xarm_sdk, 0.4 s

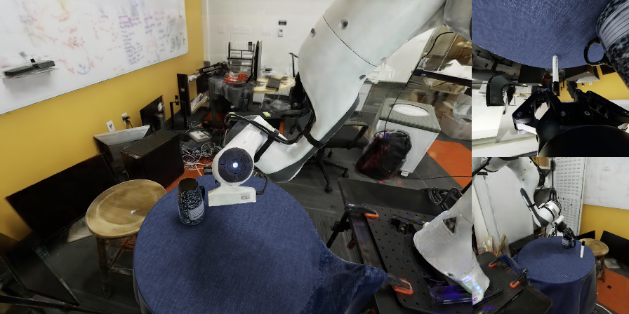R 636 -165 142, 26 -72 -64, 94 35 0, 45. Camera 489 387 602, 15 -80 -57, -98 -21 3
arm.set_servo_cartesian([635.5, -165.4, 142.0, -179.7, 50.0, 110.4])
arm.set_gripper_position(431)

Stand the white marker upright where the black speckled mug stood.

arm.set_servo_cartesian([641.3, -186.1, 123.4, -179.6, 49.9, 110.6])
arm.set_gripper_position(428)
